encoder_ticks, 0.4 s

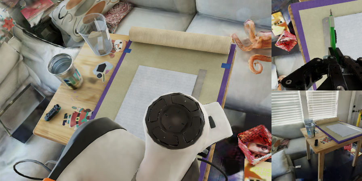R joints -20 -42 -3 -149 7 121 -3, 369 -128 129, 27 6 -96, 36 92 16, 8. Camera 151 -179 724, 51 26 -82, 13 -97 -22
1816,1568,2013,348,2132,3425,2012,8

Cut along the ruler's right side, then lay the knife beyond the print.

1820,1498,2012,277,2096,3467,1937,0
